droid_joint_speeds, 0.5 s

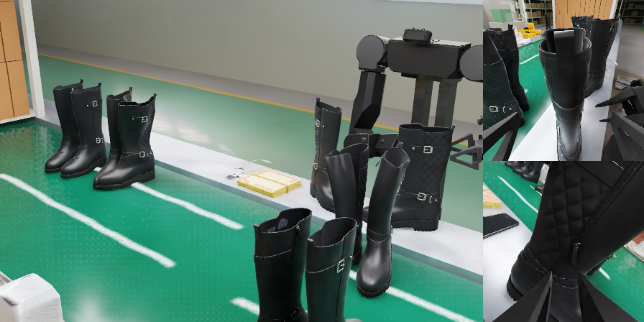R joints -11 -1 64 -101 26 -16 39, 458 166 165, 83 53 -15, 54 -70 47, 27. L joints 12 -68 -21 95 61 -50 -1, 495 279 253, 45 -88 -16, -89 -45 0, 99. Torso joints 61. Base. Camera 2010 831 769, -69 -63 -34, -68 74 0

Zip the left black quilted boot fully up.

[-0.10, -0.13, -0.04, 0.23, -0.03, -0.08, -0.03, 0.73, 0.22, 0.26, -0.14, 0.00, 0.00, 0.13, -0.21, 0.00, 0.000, 0.000, 0.000, 0.000]
